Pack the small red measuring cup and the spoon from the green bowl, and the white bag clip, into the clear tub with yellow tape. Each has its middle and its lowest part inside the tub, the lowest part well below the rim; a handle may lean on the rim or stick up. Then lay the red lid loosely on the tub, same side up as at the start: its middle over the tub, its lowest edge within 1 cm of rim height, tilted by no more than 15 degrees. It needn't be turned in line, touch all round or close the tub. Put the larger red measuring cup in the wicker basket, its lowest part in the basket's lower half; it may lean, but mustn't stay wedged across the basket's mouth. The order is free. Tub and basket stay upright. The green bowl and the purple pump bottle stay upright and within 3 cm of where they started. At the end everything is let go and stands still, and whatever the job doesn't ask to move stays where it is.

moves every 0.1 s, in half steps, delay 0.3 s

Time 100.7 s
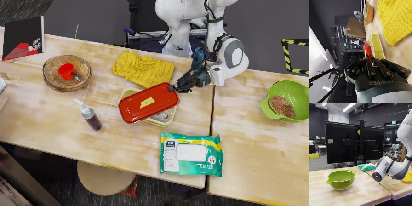C564 R514681357408503462502600504013e542581442

R488498498490506501490
R488498498492506502490
R488498498492506502490
R488496501492506502490
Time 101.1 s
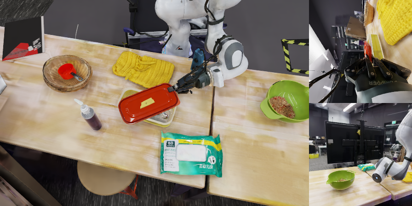C564 R514682357408502462501600504013e542581440

R493496501495506502490
R497496501
R502494501
R504494502
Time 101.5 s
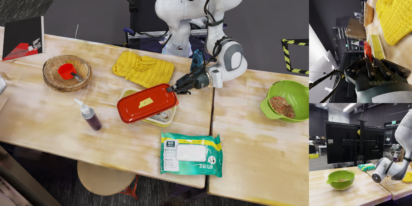C564 R512682357407501464501600501013e542582438

R504494502
R504492502
R504492502
R503492504
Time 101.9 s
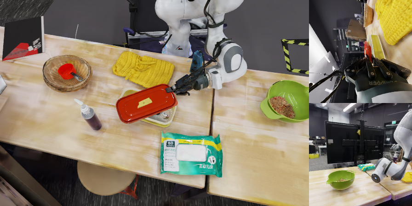C564 R512683356406501465501600500013e542582436

R501492503
R498494504
R498494504
R498494504
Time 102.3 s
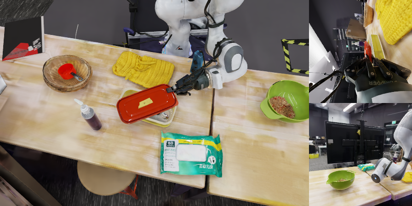C564 R513682356407501464500600500013e542582436

R498494504500500500536
R499494502500500500536
R499494502500500500536
R499496502500500500527
R499498502502500501518
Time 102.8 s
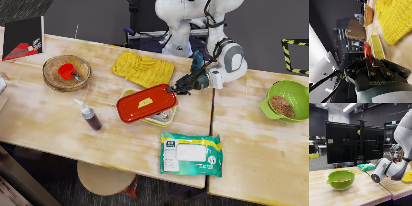C564 R513682356406501465501600500023e542582437

R499500502502498501509
hold
hold
hold
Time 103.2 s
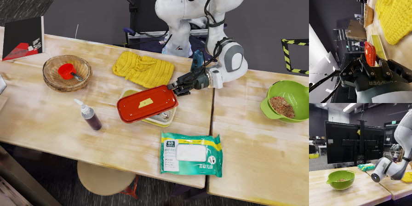C564 R513681356406500465501600499050e542582437

hold
hold
hold
R502502496
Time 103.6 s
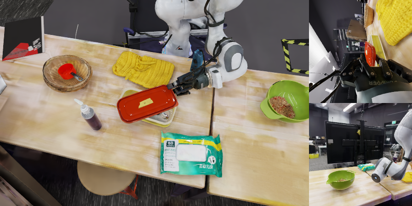C564 R512681357406500465500600500050e542582438

R522502505
R543502512
R567500523
R583496531
R584464530
R577438526
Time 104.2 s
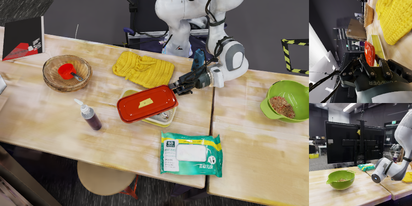C564 R516682358407501463501600501050e543582439

R554420518
R535412512500506500500
R516434509
R505458507
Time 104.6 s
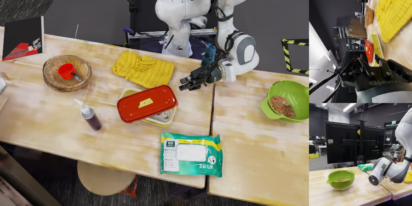C564 R528676362407500462500600501050e544581443

R502482505
R502498505
R502504505
R502506505
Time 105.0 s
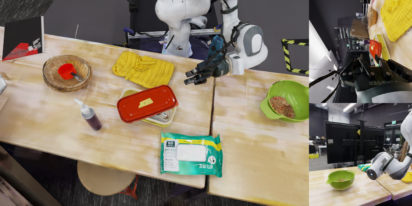C564 R530667363407500463500600500050e544580451

R503504504
hold
hold
hold
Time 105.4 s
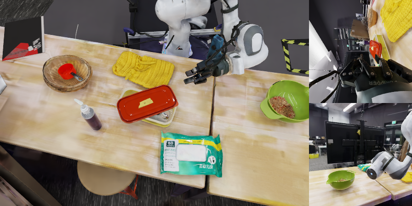C564 R530668363407501464500600500050e543580451

hold
hold
hold
hold
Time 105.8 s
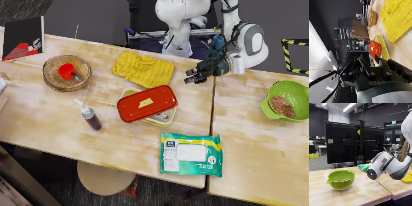C564 R530668364407500464500600501050e544580451

hold
hold
hold
hold
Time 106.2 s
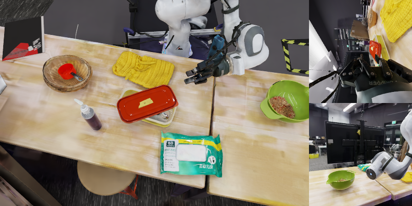C564 R530668363406500465500600501050e544580450

hold
hold
hold
hold
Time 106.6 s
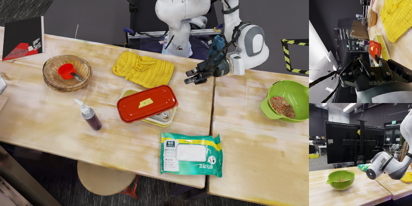C564 R530668363406500465500600501050e544580450

hold
hold
hold
hold
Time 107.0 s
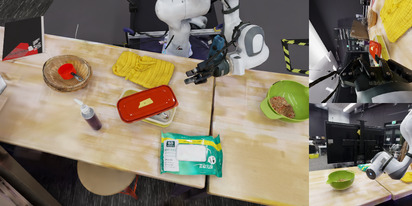C564 R530668363406500465500600501050e544580450

hold
hold
hold
hold
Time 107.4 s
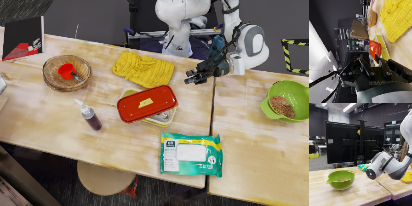C564 R530668363406500465500600501050e544580450

done
